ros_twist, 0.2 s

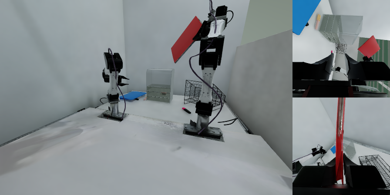R 316 -215 557, 73 69 -3, 63 -69 -36, 11. L 258 333 221, 85 -49 -19, 17 -8 98, 38. Camera -700 -224 399, 89 34 -29, 36 -93 0

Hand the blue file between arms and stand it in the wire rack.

right_twist: {linear: {x: -0.012, y: -0.037, z: -0.022}, angular: {x: -0.28, y: -0.26, z: -0.09}}
right_gripper: {position: 0.000}
left_twist: {linear: {x: 0.017, y: 0.044, z: -0.105}, angular: {x: 0.07, y: 0.11, z: 0.11}}
left_gripper: {position: 0.043}
